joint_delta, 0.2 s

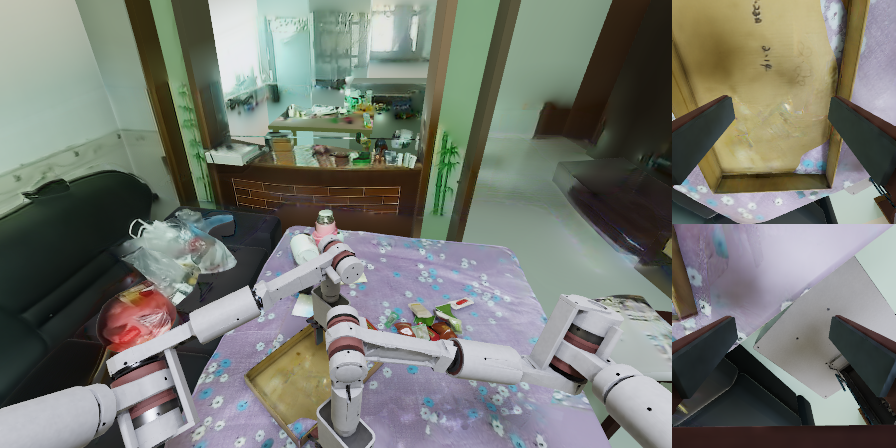R joints 165 -92 -165 -95 77 106 140, 344 -17 74, -1 1 -100, -74 -67 0, 78. L joints -138 -106 151 -64 -34 101 -15, 597 0 77, 1 0 -100, -74 -67 -1, 78. Torso joints 502. Base. Head 0 32. Camera 108 1 742, 85 -2 -52, -2 -100 1

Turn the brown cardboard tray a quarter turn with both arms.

B510500502
